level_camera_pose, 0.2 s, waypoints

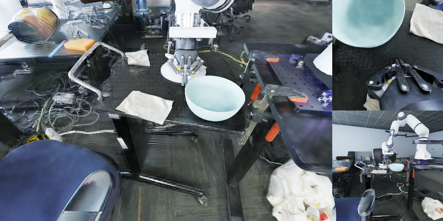R 66 346 500, -1 91 -42, -100 0 4, 7. Camera 360, 0 70 71, 100 0 0
R517586375499591458400500504007

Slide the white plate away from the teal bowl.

R517587379499591458400501505007
